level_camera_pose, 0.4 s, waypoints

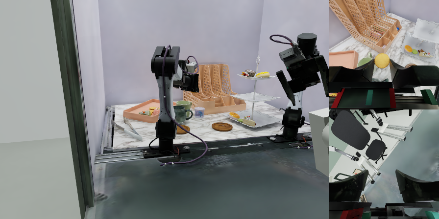R 449 181 699, -40 34 -85, -73 45 52, 88. L 169 292 1298, 61 25 75, 78 -2 -62, 46. Camera 478, 0 30 95, 100 0 0
R612545425460534415427545552088 L542573574561525575578498438046

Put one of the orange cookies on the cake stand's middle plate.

L584561557591523535535501406027
